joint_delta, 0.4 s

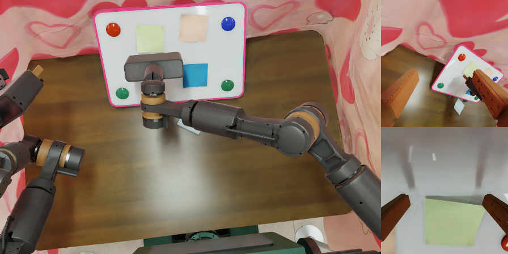R joints -1 124 137 39 87 -54 86, 578 82 162, 56 1 -83, 2 100 3, 72. L joints -143 -99 111 -139 -6 143 -58, 480 346 372, 73 -19 -65, 21 -84 49, 53. Camera 199 24 1132, 17 -2 -98, -11 -99 0

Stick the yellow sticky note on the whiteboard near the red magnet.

R488513495502462491538500 L500500500500500500500499
